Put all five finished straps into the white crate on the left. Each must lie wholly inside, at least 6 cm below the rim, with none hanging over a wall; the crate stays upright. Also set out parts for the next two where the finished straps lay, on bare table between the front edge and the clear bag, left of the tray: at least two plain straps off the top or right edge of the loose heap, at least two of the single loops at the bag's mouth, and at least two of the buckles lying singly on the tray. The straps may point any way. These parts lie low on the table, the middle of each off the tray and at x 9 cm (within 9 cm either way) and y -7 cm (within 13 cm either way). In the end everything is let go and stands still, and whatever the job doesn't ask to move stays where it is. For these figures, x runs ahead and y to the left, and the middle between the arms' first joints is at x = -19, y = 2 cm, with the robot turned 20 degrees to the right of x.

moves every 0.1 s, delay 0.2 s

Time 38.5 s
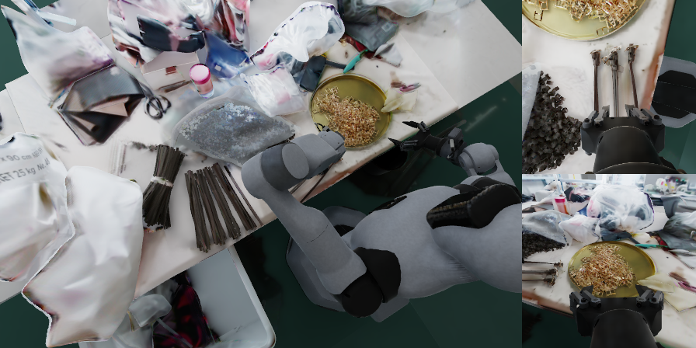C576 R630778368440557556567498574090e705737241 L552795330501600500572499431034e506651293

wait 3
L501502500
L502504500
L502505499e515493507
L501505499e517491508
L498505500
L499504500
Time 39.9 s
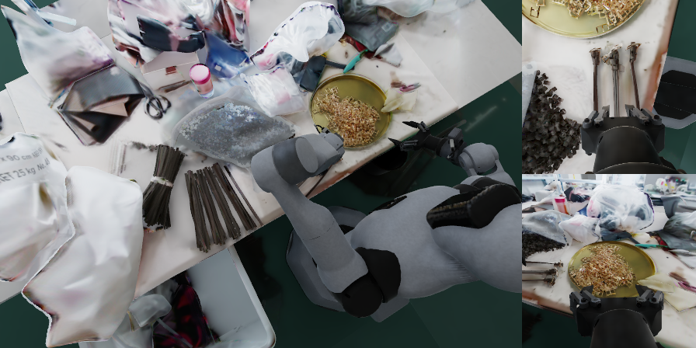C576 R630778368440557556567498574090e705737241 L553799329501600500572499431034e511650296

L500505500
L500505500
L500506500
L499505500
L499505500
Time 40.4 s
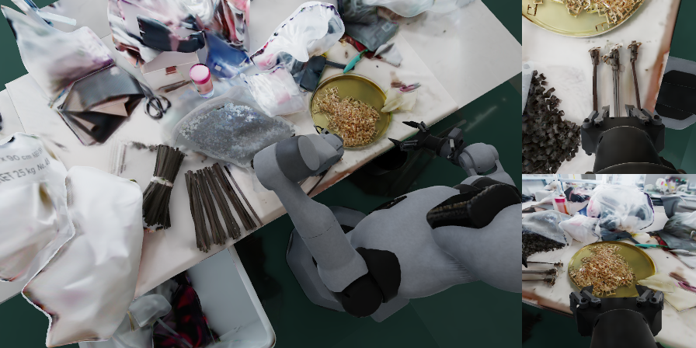C576 R630778368440557556567498574090e705737241 L553801330501600500572499431034e512651297

L500506500
L500505500
L500505500
L499506501
L500500500
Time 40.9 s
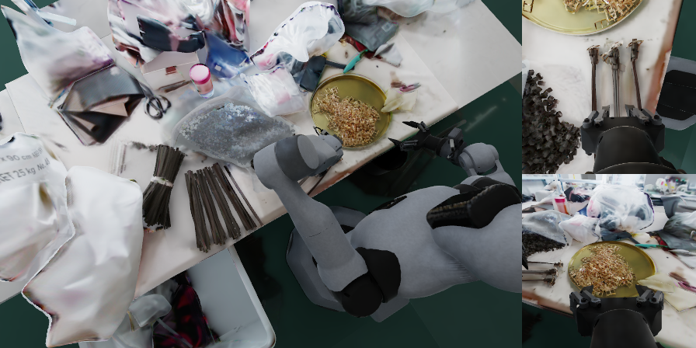C576 R630778368440557556567498574090e705737241 L553803329501600500572499431034e512653298

hold
L500499500
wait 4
L500501499500500500466
L500502500500500500466
L501502500500500500477
hold
hold
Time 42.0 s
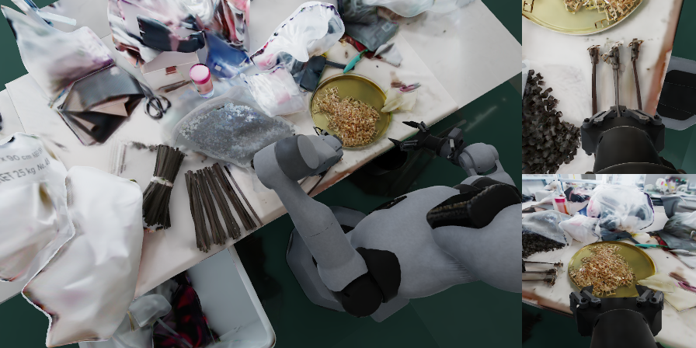C576 R630778368440557556567498574090e705737241 L552803329500600500572500431005e512652298

hold
L498485497
L496468494
L490448488
L487439482
L476448469501502500496
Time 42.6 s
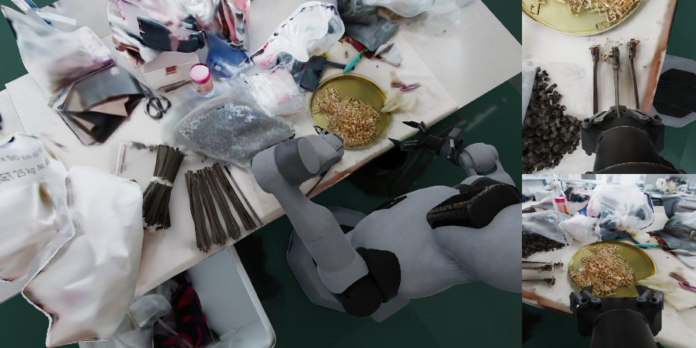C576 R630778368440557556567498574090e705737241 L551795327500600499572499431005e511646292

L468462458501503500495e495457441
L460483445499503500495e495466445
L456494443499503501495
L457501439499502500495
L459501440499502499495
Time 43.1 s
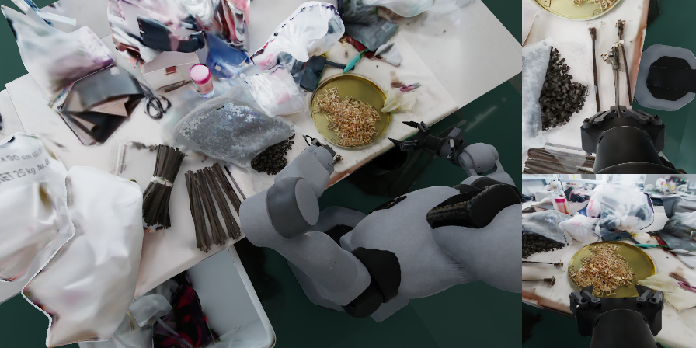C576 R630778368440557556567498574090e705737241 L536776309500600501568501427005e507627266

L459501440499502499495e502484450
L459501442499502499495e510483453
L456501440499502500495
L458502441499501500495
L458503441499501500495
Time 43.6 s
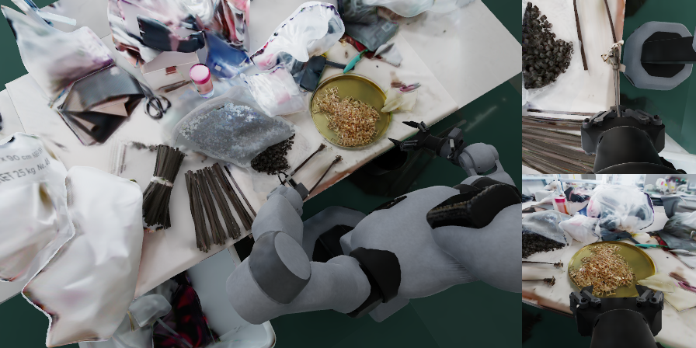C576 R630778368440557556567498574090e705737241 L514776281500600500562500422005e504621240

L458503441499501500495e508497459
L457503441499501500495e507499463
L457504443500501500495
L455504442500501500495
L455504441500501500495
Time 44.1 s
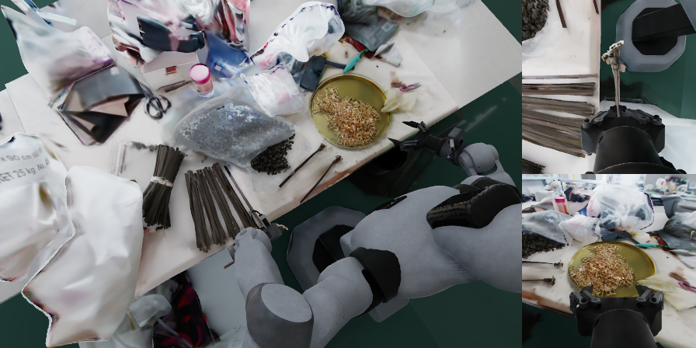C576 R630778368440557556567498574090e705737241 L494778253500600500557500418005e507619221

L454504441500501501495
L454504441499502501495
L454506441499502500495
L453508442499502501495e485517481
L455518443499503501495
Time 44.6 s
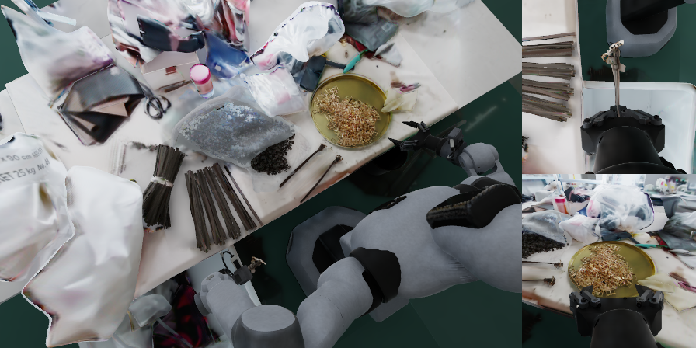C576 R630778368440557556567498574090e705737241 L471780222501600500551500414005e505623213

L458527447500503501495
L466542455
L472552462499500500495
L483563475
L487566483
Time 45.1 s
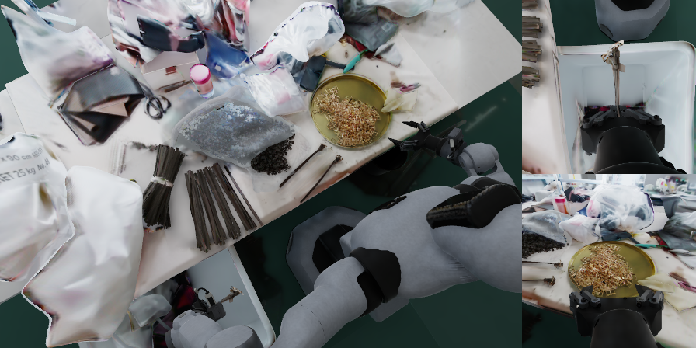C576 R630778368440557556567498574090e705737241 L453797199501600500547500412005e493640203

L495569494
L496569498
L498570499
L498570499
L497570499
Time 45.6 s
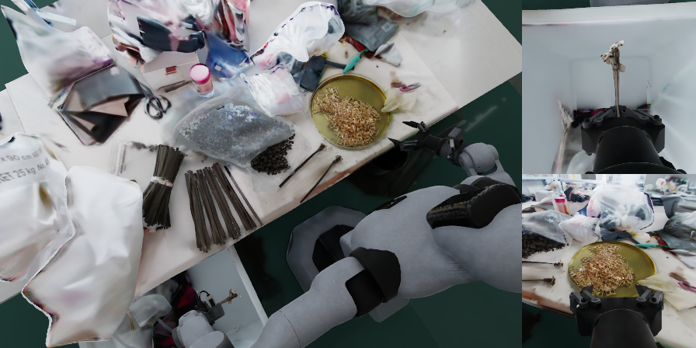C576 R630778368440557556567498574090e705737241 L451828195501600500547500412005e482667194

L497570499
L495569499
L494569499
L495563499
L495558499e525569501
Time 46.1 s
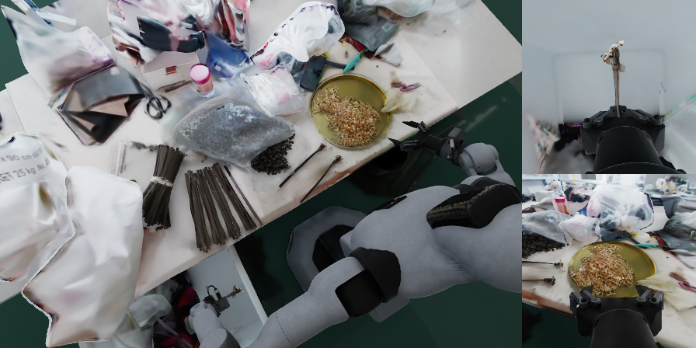C576 R630778368440557556567498574090e705737241 L451863195501600500547499412005e483702188

L494543498e522554503
L495531497
L494523495
L497521499
L499513498
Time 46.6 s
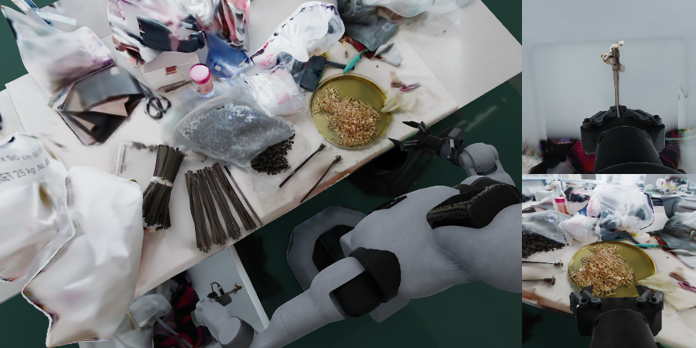C576 R630778368440557556567498574090e705737241 L450888196500600500547500412005e492731190

L499504498
L499500498
hold
hold
hold
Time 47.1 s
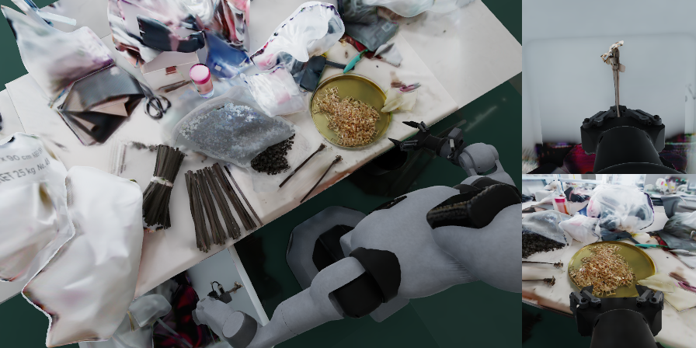C576 R630778368440557556567498574090e706737244 L450891195500600500547500412005e494736193

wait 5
R488499510498496495460 L499500499500500500517
R476498520496493491460 L499500500500500500517
R463493530497489488460 L501482501500500500515
R458495532495488486467 L502465502
R458505530493486481479e542384680 L501443502
R457506533493485479489e496387673 L506434506
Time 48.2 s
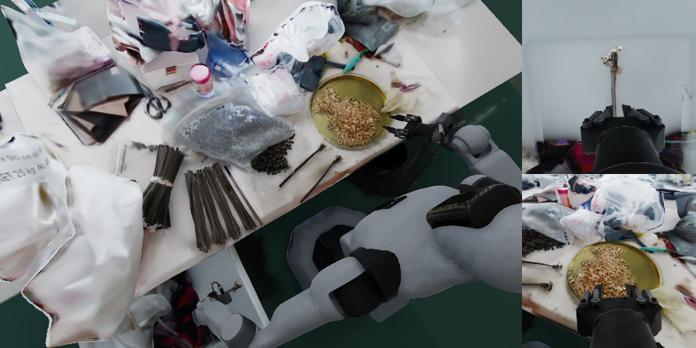C576 R620776377442566548560495580045e718729272 L450886195500600499548500412021e492730191

R457506537494485479500e454378657 L508429507
R460504542495486480500e421375628 L510430507
R465508543495488481500e401392596 L509430505
R464510542496488482500e395424568 L509430502
R466514539495488483500 L509430502
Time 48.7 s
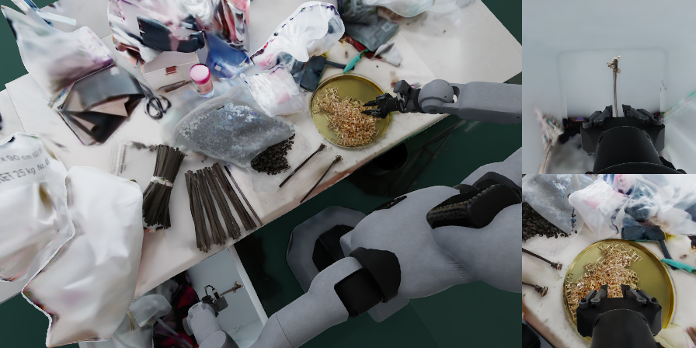C576 R599778391456586526537491592029e709677343 L449852196499600500548501412022e482692189

R464514538495489484500 L509430501e497428547
R464517538495489484500e397486527 L510430503e503432550
R463519538496489485500e393496518 L511431503
R467522540496489484500 L517434513
R468525539496489484500 L521436521
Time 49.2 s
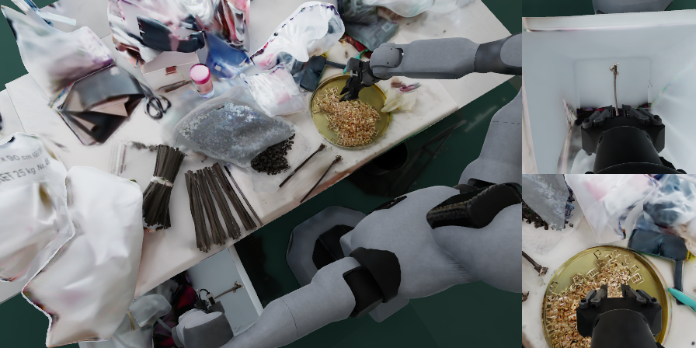C576 R578786408482598507510495599029e654659365 L452812198500600500547500412022e482653210

R473521533498492488500 L532448536501498499500
R480515527499495492500 L539459544501495500500
R492507517500498496500e470517496 L547475553501495499500
R497502509e486504496 L548486558501496499500
R502499504 L550495561501496498500
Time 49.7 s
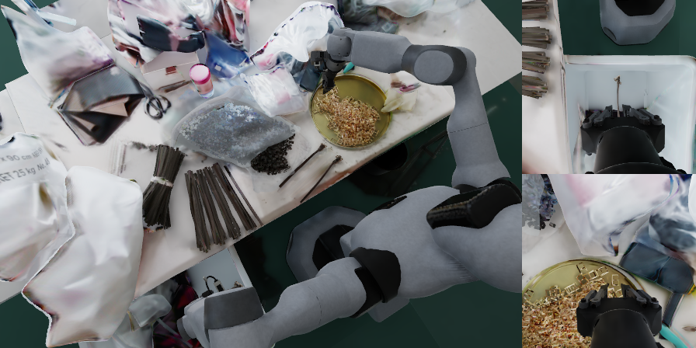C576 R566796420500600499496501600029e620670367 L465788215499600499553500415022e495629224

R501499503 L550499561501496499500
L551500560501497499500
L553500559501497498500
L551500560501497498500
L551500560500498499500
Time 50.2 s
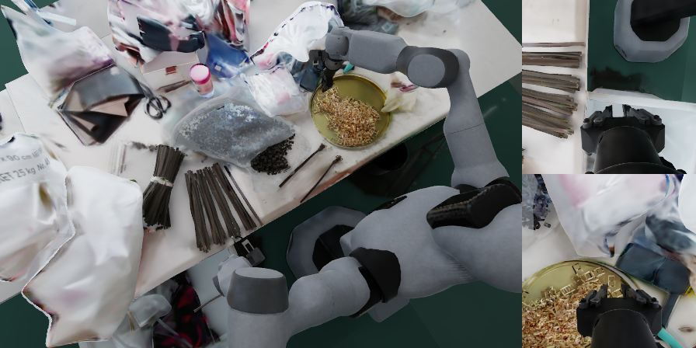C576 R567796421500600500496500600029e617671366 L485787241499600500560501420022e500623231

L552500559500498499500
L554500558501498498500e477522510
L554500557502498498500e477524521
L555500558502497498500
Re495497498 L555500555501498499500
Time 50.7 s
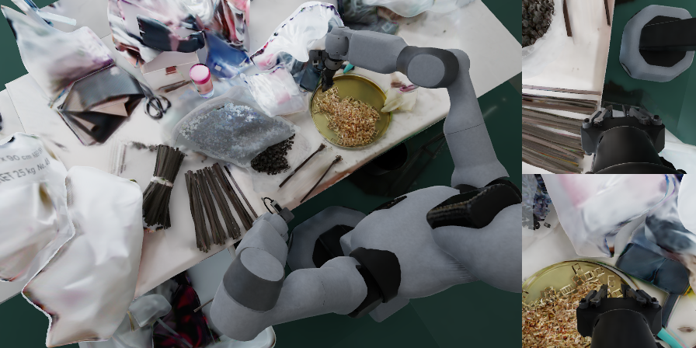C576 R566795421500600500496500600029e617670366 L511787271499600499568500427022e496629241

Re495497497 L555500555501498500500e508513566
L555500555501498500500e523506572
L553500555501498500500
L553502555501497499500
L554504555502497499500e542506558
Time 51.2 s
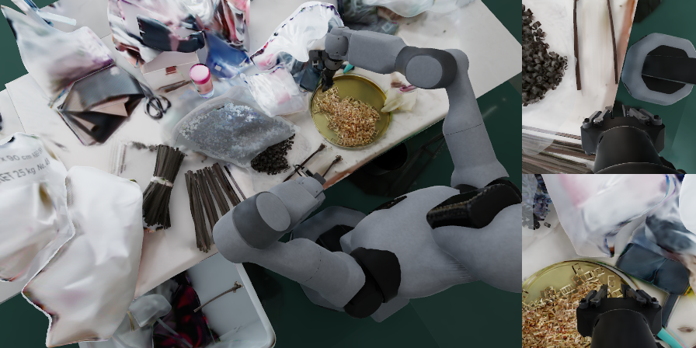C576 R566795421500600500496500600029e616670366 L538787297499600499574500432022e499637269

L551513553502497500500e542515558
L548521551501496500500
L537521538501497499500
L526516528501498500500
L513508513e498518511
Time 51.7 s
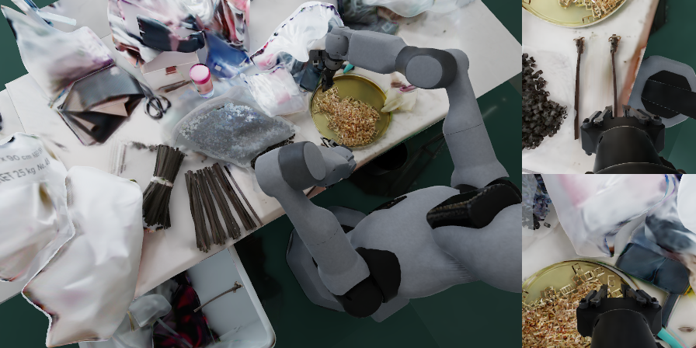C576 R567795421500600500496500600029e616670366 L561794320499600500578500437022e514644293

L506502506e491512502
L503500502
L502499502
L501499502
hold
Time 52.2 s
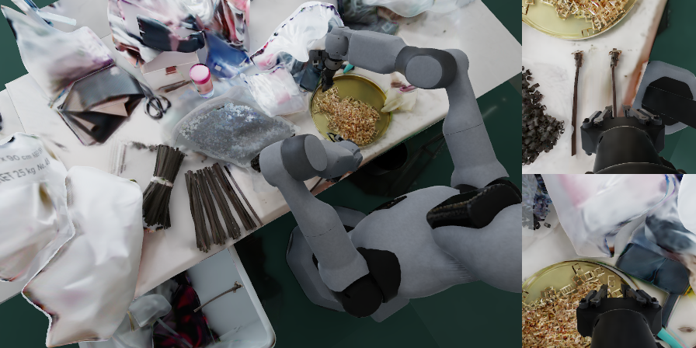C576 R566795421500600500496500600029e616670366 L564796322499600500579500438022e515649298

hold
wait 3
R499503497 L499503503500501499500
R499507495 L498506505500502499500
R499514495 L498513502
R500520496 L498519499
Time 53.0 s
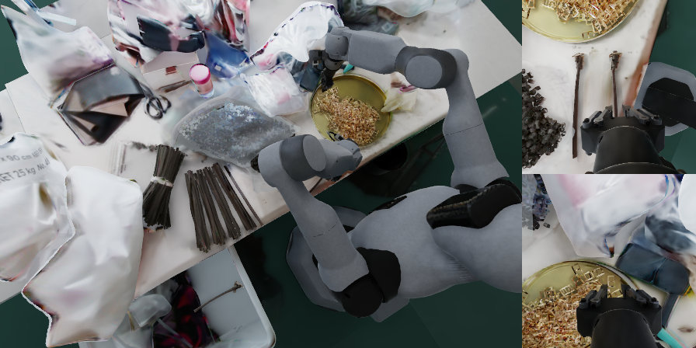C576 R566796421500600501496499600029e615671366 L564797324500600501578500437022e514651299

R500518497 L499518498e492521506
R499512499 L499513498e490519503
R498505500 L501506498
R499503500 L501502499
R500503498 L500502499
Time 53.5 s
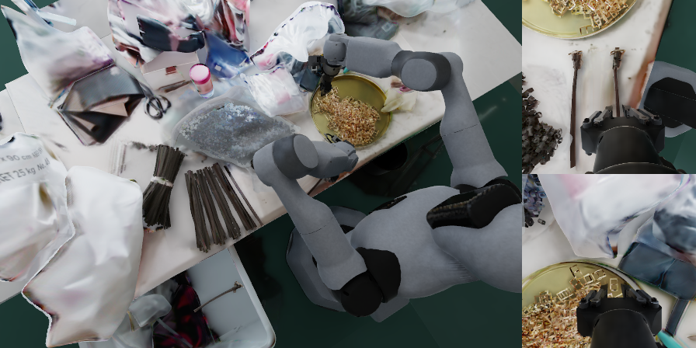C576 R566802420500600500496500600029e615674366 L563803324500600500578500437022e512657300

R500502498 L500502499
R500502498 L500502499
R500502498 L500502499
R500502498 L500502499
R500502498 L500502499
R500502498499500500472 L500502499500500500478
R501502498499500500472 L500502499500500500478
R501502498499500500482 L500502499500500500487
R501502498500500500483 L499501500500500500492
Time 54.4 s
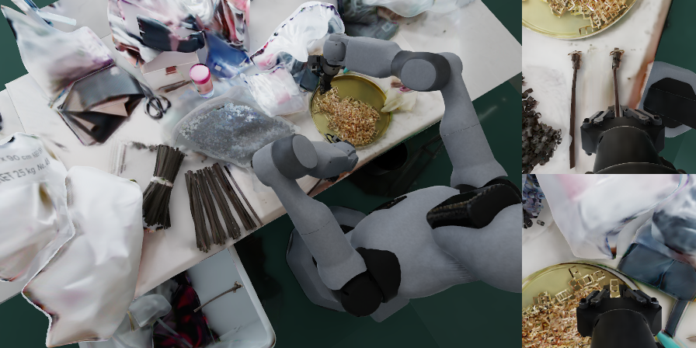C576 R566802420500600500496500600018e615674366 L564803324500600500578500437008e512658300

R501502498500500500483 L499501500500500500492
R501502498499500500483 L499501500500500500492
R501501498
R501502498
R501502499
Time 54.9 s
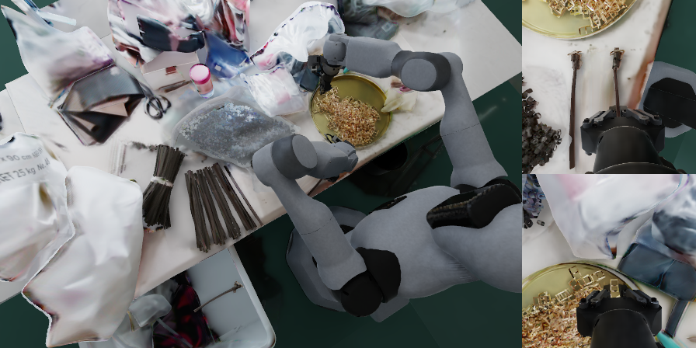C576 R566802420500600500496500600018e615674366 L564803324501600500578500437008e512658301

R501502499
R501502499
R501502499
R501502499
R501495499 L496484497
R501488499 L493467495
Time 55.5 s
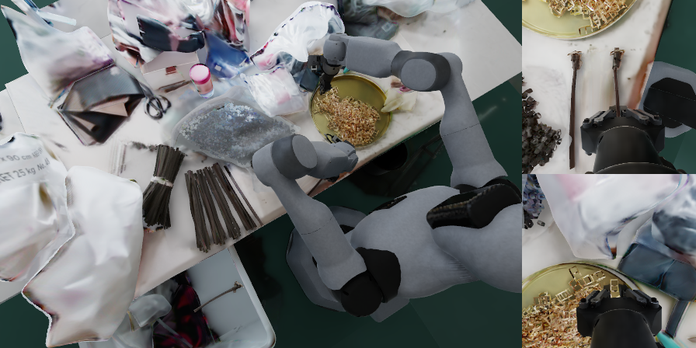C576 R566802420500600500496500600018e615674366 L564803324501600500578500437008e511656299

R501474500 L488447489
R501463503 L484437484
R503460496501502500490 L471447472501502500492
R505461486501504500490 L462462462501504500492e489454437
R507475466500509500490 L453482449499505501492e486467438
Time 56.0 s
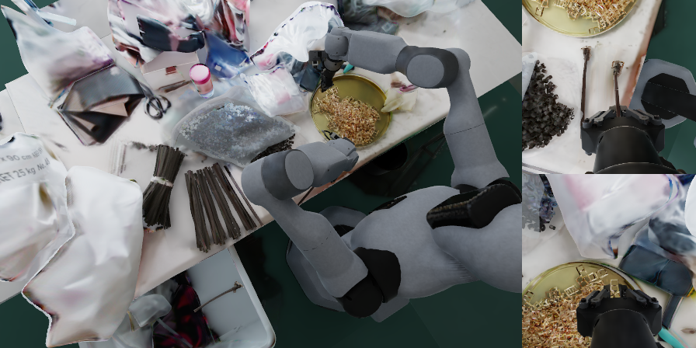C576 R566793419500600499497501600018e617667365 L557783319500600500578500437008e506642284

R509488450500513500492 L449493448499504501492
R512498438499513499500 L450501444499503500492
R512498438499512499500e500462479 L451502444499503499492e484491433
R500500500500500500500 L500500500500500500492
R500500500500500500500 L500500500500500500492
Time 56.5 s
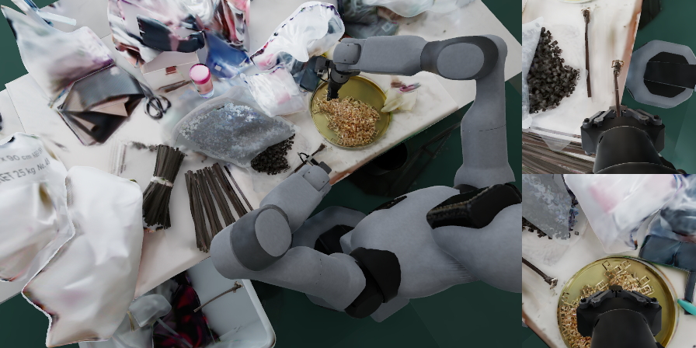C576 R569785395499600500519500598000e624650361 L530777294501600501570501429008e495632254

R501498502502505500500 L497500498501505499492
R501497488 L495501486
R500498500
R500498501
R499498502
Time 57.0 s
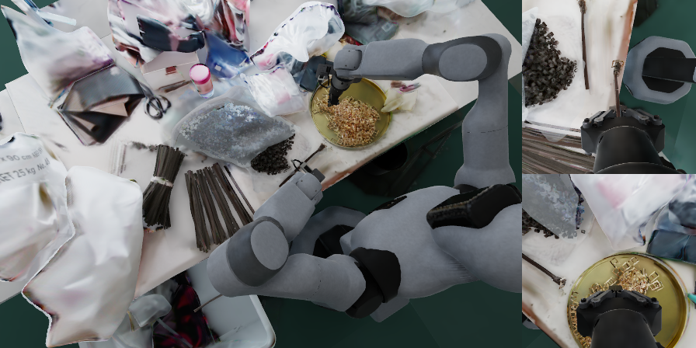C576 R570785395499600499519501598000e623648359 L530777294501600501570500429008e494631249

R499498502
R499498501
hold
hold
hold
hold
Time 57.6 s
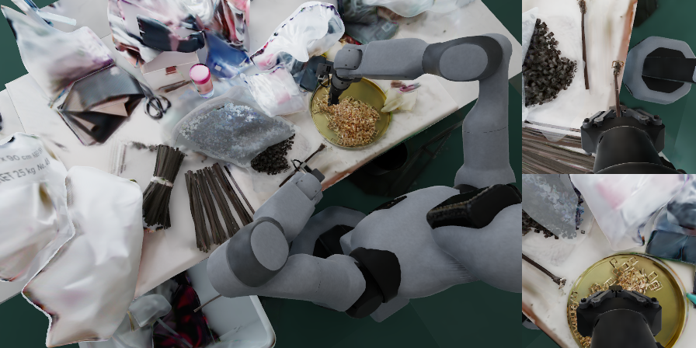C576 R569785395499600500519500598000e623648359 L530777294501600501570500429008e494630247

R499504515500500500517 L489500488500501500492
R498507530500499500517 L477500475500502500492
R498514547501499500515 L464500460500502500492e508485455
R497518556e475536508 L456500452500503500492e519479452
R498519545502500499500e476532506 L451500446499502501492
R501517532503499498500 L453500446499502501492
R500510514 L455501445499502500492
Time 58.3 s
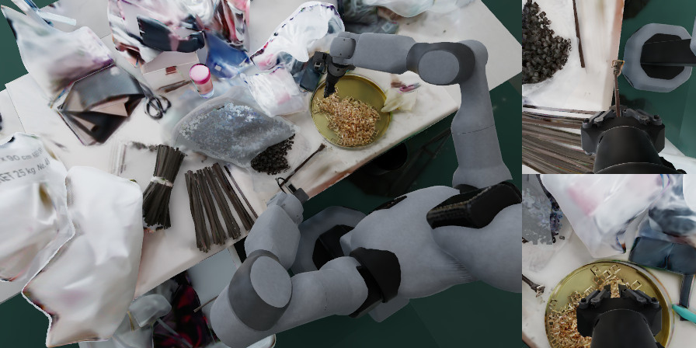C576 R567790412499600499518501598017e617658362 L515777278501600502565501424008e498626231

R501504506 L455502443499502500492
R501500502 L453502442499501501492
L455503441499501501492e514495480
R502500501 L455503441500502501492e509499482
L456503441500502501492
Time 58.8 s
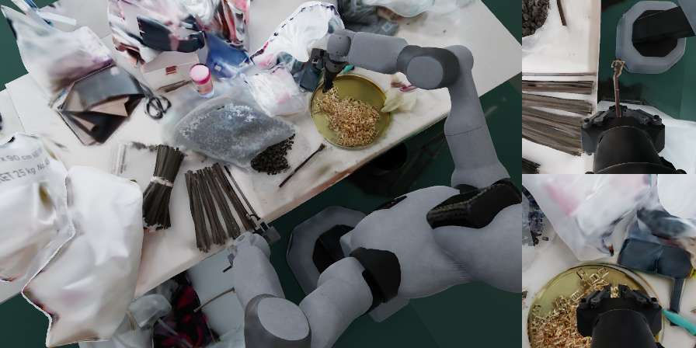C576 R567793417500600500517500599017e613664363 L491778247501600501558500419008e507620215

Re495499497 L455503440499502501492
Re494499497 L456504441499502501492
L455505441500502502492
L455506441500503501492
L457516443499503501492
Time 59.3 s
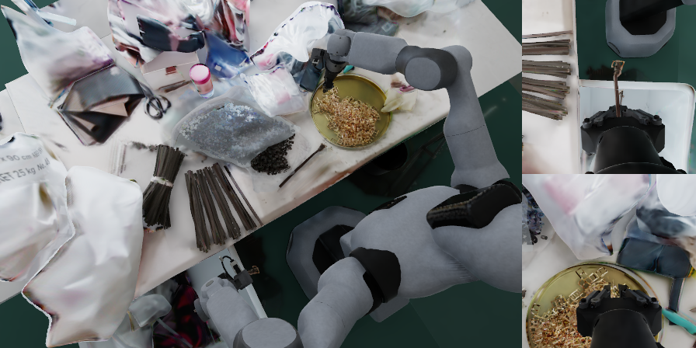C576 R568794418501600501517499599017e612663362 L474780222501600501553500415008e507622209

L457525445499504502492
L466540455
L470550461
L481560475
L486564483
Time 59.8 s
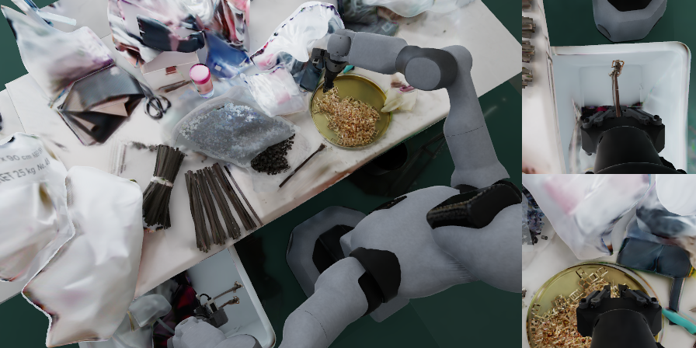C576 R568793418500600501517499599017e612663362 L456793197500600500547500412008e496637201

L493568493
L494568498
L495568501
L495568500
L495568500
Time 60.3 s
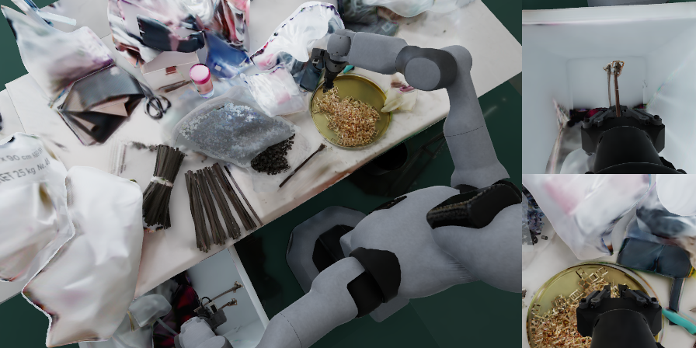C576 R568794418500600501517499599017e612663362 L453831191500600500548500412008e483670192

L495568499
L494568499
L492568499
L492562500
L492556499e522566500
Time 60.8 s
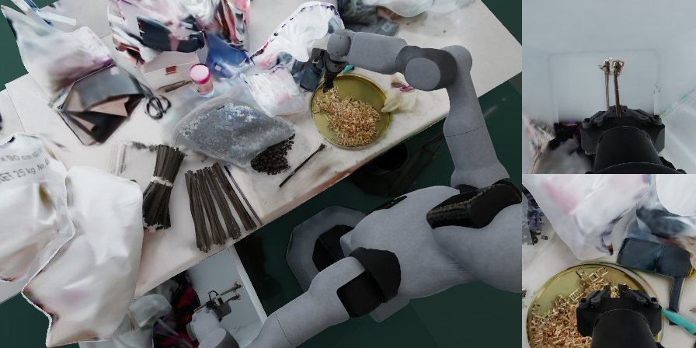C576 R568794418500600501517499599017e612663362 L453866191501600500547500412008e483703189

L491541499e520552501
L492530497
L491521496
L494520500
L495511500
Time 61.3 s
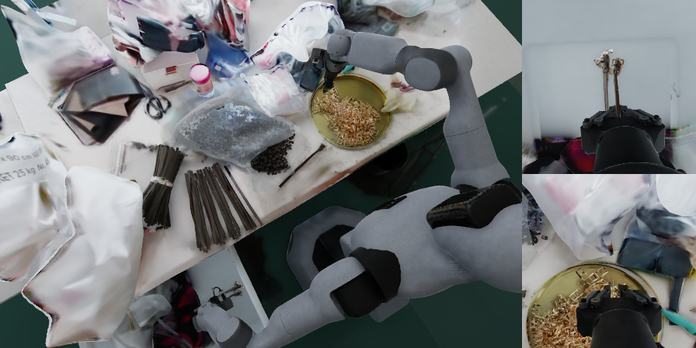C576 R568794418500600501517499599017e612663362 L453886191501600500547500412008e490727190

L496503498
L496498498
L498499499
L498499499
hold
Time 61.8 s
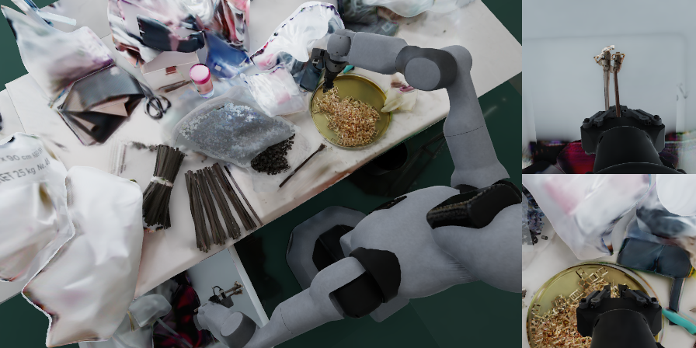C576 R568793418500600501517499599017e612663362 L452890191500600500548500412008e492733192

hold
hold
L500500500500501500514
L500500500500501500514
L500500499500500500512
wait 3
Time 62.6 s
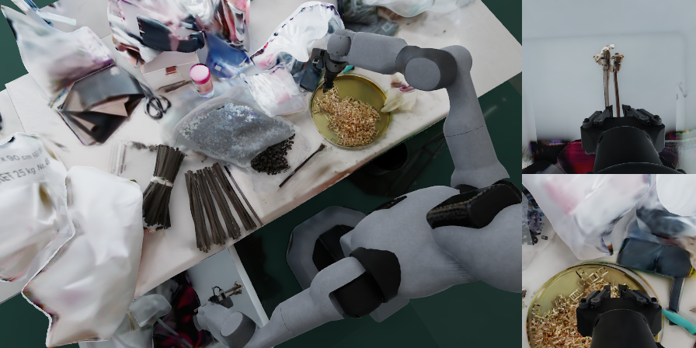C576 R568793418500600501517499599017e612663362 L451890191500600500547500412021e492731192

hold
L500482501
L501464501
L501443502
L508434506
L509428506
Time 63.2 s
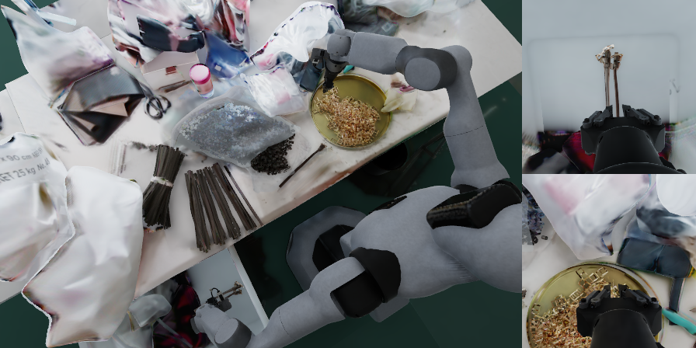C576 R568793418500600501517499599017e612663362 L450876190499600500548501412021e487717189

L509429507
L510430505
L510430502
L509430501
L509429502e501430540
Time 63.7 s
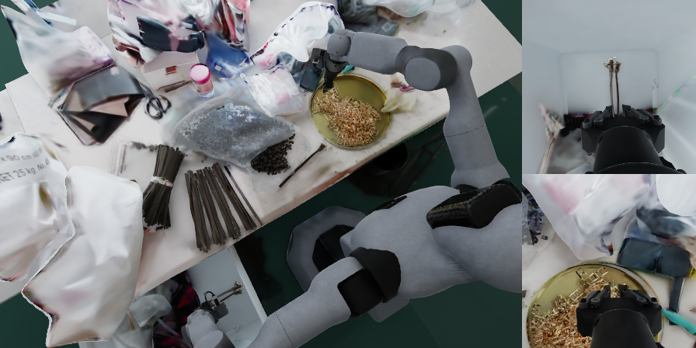C576 R568793418500600501517499599017e612663362 L451839192499600500548501412021e481678194

L510430505e506433545
L511431507
L518435517
L522438525
L532451541500498499500
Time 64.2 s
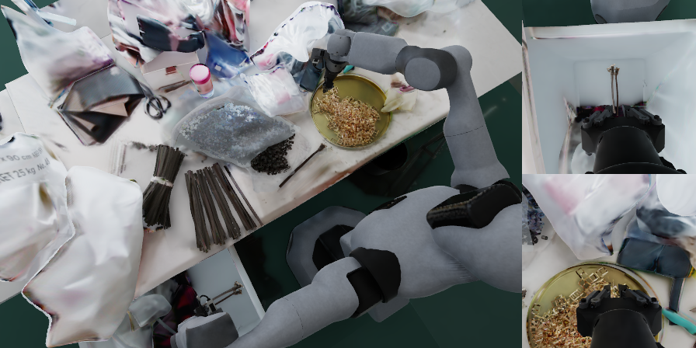C576 R568793418500600501517499599017e612663362 L453804196499600500547500412021e485646211

L537463549500497499500
L543479561501497499500
L543489563501497499500
L546497566501498498500
L544500565501498499500
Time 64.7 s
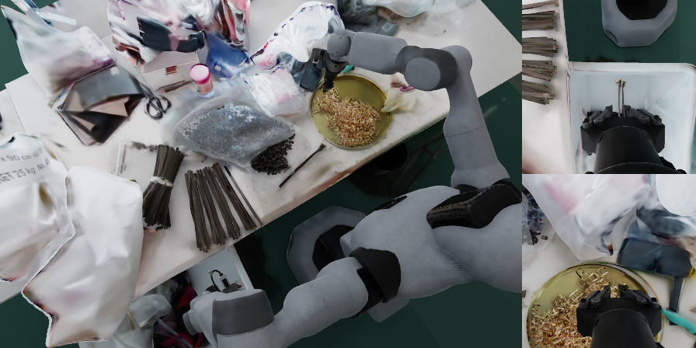C576 R568793418500600501517499599017e612663362 L467787217498600499552500415021e497626223

L545501565500498499500
L545501564500499498500
L545500565501499499500
L544500563501499499500
L546500563500499498500
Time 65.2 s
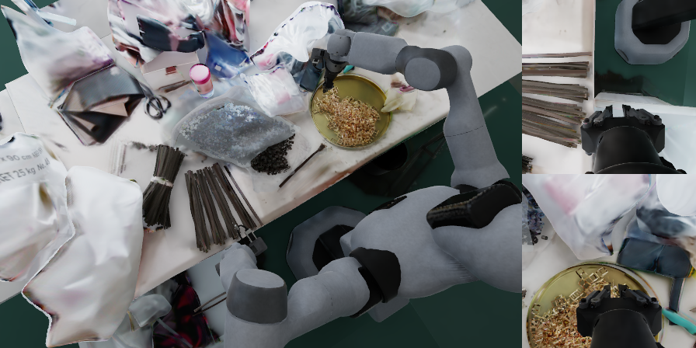C576 R568793418500600501517499599017e612663362 L487787249499600500558500419021e499624229

L544500564500499499500
L544500565501499499500e480522528
L544501564501499499500e486520540
L542500566501499499500
L541500565501499500500
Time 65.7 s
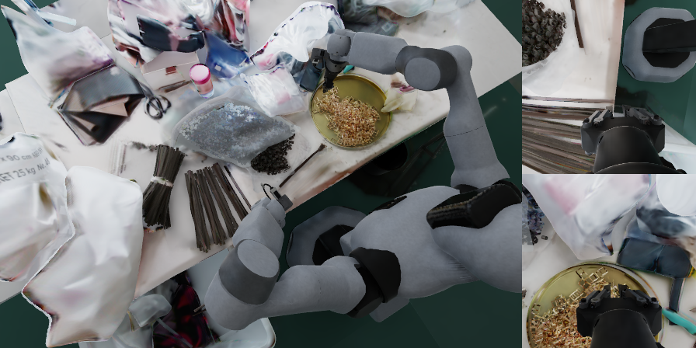C576 R568793418500600501517499599017e612663362 L507787279499600499563500423021e493631241

L540500566501499500500
L541500565501499500500e527504564
L540502566501498500500e536502563
L538504565501498500500
L536513562501497500500
